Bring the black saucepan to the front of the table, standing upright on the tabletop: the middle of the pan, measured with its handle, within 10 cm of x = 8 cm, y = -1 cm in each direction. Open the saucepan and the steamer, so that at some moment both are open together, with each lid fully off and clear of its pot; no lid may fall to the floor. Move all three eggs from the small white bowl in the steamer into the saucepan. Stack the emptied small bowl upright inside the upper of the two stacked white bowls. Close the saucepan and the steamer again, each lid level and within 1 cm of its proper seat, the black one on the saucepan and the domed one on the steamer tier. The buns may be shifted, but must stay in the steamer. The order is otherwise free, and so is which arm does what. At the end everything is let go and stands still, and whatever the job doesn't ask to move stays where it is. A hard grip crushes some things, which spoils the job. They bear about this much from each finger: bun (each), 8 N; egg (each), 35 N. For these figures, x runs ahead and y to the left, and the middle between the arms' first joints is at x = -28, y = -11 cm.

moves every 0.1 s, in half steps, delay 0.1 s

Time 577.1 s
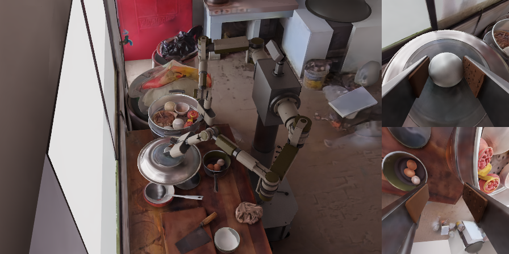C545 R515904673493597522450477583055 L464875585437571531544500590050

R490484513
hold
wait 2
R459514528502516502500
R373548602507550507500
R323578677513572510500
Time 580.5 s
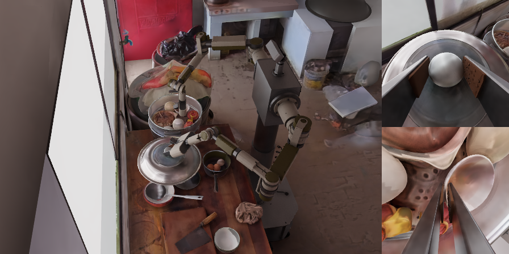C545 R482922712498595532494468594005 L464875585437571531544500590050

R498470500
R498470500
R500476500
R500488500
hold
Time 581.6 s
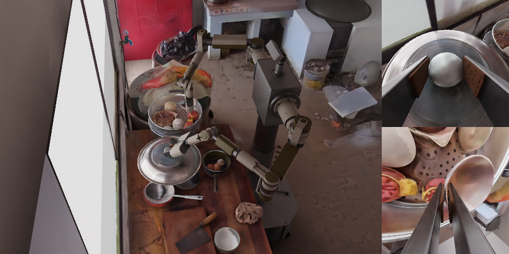C545 R497906708495591541490459591005 L464875585437571531544500590050

R550466490511490506500
R509494497
hold
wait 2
R558526503507496493500
R662560513519490481500
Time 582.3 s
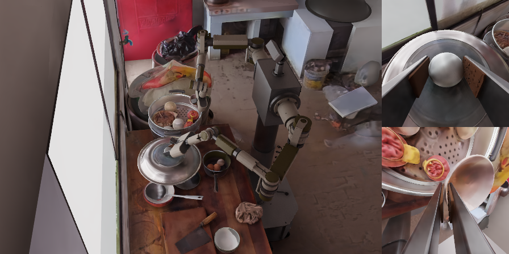C545 R510900705490587549485450586005 L464875585437571531544500590050

R682560514520486477500
R594530506510490487500
R520508501
hold
hold
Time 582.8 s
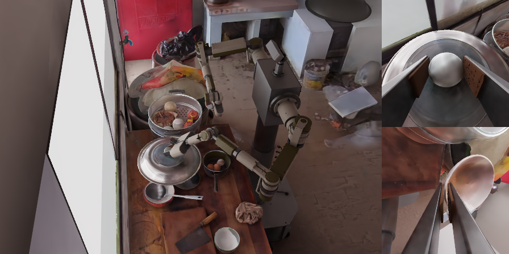C545 R535909707496582557474444579005 L464875585437571531544500590050

hold
R501518494496504499500
R503566482490512500500
R505626470481522503500
R514672464477530505500
R525694469477532507500
R537698481481530505500
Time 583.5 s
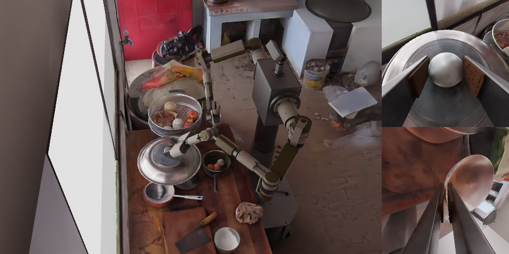C545 R536937700501590543491457590005 L464875585437571531544500590050

R544680493485526504500
R544644501489520504500
R533588507493512503500
R517534505
R504506503
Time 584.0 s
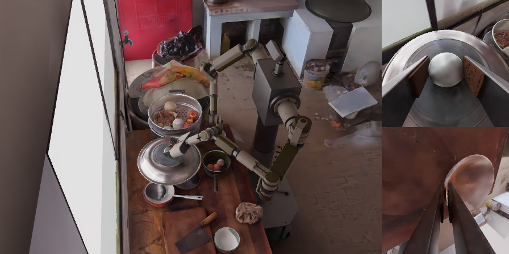C545 R544973698503595532510468594005 L464875585437571531544500590050

hold
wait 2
R500508500
R500516500
R500518500
R502518500
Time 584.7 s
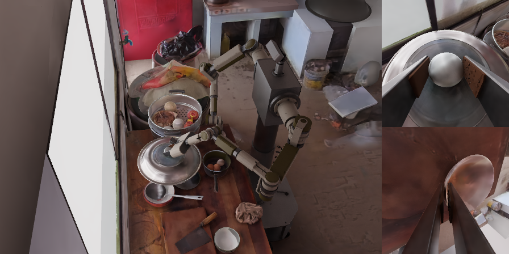C545 R544975699503595532511468594005 L464875585437571531544500590050

R502510500500500500515
R502502500500500500515
R500500500500500500506
hold
hold
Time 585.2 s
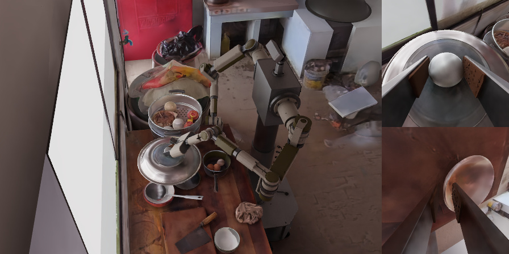C545 R544977699503595532511468594019 L464875585437571531544500590050

hold
R499488496500500500509
R499478492500500500509
R498474490
R498472490
R499482494
R499486494500500500516
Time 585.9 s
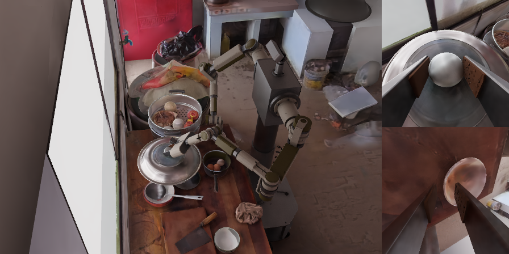C545 R544972697503595532511467594028 L464875585437571531544500590050

R499484494500500500516
R499484494500500500520
R499484494500500500515
R499490496
hold
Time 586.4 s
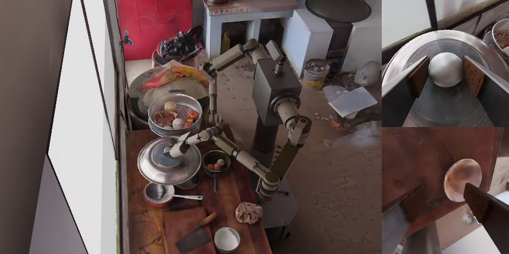C545 R544968695503594533511467594059 L464875585437571531544500590050

hold
hold
R494488525504500499500
R480454588514500500500
R468410655524502500500
R470376696531504499500
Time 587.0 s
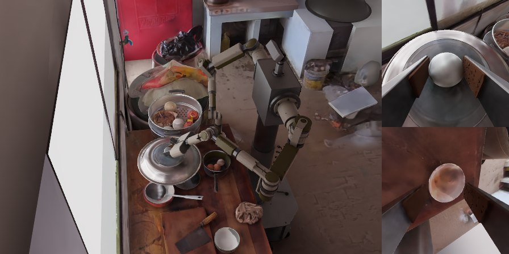C545 R542961708504592539510460591059 L464875585437571531544500590050

R479364701532504501500
R492376671528502500500
R500418607516502500500
R500468540
R499494508
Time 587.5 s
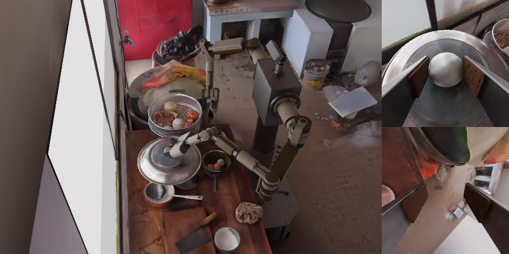C545 R539933747506581559512441580059 L464875585437571531544500590050

hold
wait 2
R491490517502504500500
R471464556505514505500
R454432598509528509500
R453410622508538511500
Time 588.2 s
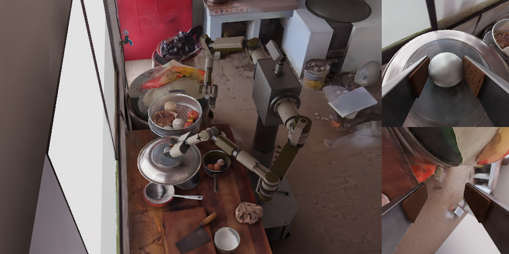C545 R536928755508579560519439577059 L464875585437571531544500590050

R463406622504540513500
R479418600500536512500
R491446561499524508500
R498478524499510504500
R499494506
